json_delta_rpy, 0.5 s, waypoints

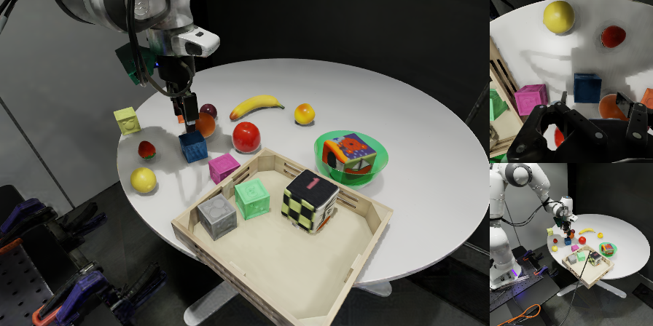R 536 35 106, -3 3 -100, 37 93 2, 79. Camera 210 -436 461, 56 50 -66, 64 -77 -2

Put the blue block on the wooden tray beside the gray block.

{"arm": {"position": {"x": 5.1, "y": 0.3, "z": -69.9}, "rotation": {"roll": -1.3, "pitch": -1.4, "yaw": -0.6}}}
